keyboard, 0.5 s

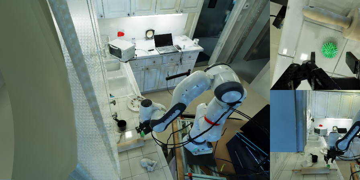R 67 949 517, -1 100 0, -86 -1 -52, 55. Camera 1012, 0 69 72, 100 0 0

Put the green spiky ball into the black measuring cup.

> a1 f21 x1
